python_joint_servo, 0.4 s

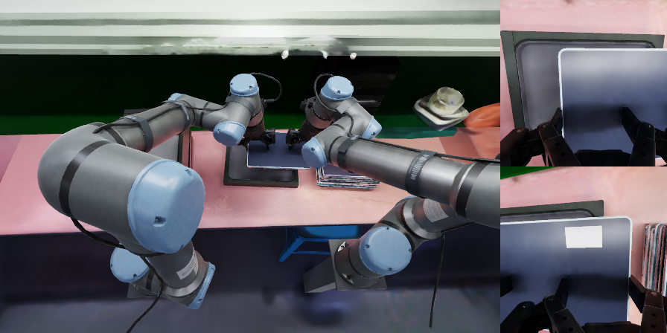R joints -54 -85 -131 -48 97 40, 387 -168 123, 1 16 -99, -6 -98 -16, 71. L joints -111 -98 -116 -52 81 -18, 398 -14 120, -1 -16 -99, -7 -98 16, 71. Camera -135 44 943, 48 -3 -87, -3 -100 2
right.servo_j([-0.942, -1.488, -2.282, -0.834, 1.695, 0.690])
right.gripper.move(0.071)
left.servo_j([-1.944, -1.716, -2.031, -0.915, 1.417, -0.323])
left.gripper.move(0.071)

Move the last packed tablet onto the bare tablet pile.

right.servo_j([-1.219, -1.378, -2.336, -0.923, 1.730, 0.409])
right.gripper.move(0.070)
left.servo_j([-2.166, -1.867, -1.822, -0.934, 1.427, -0.544])
left.gripper.move(0.070)
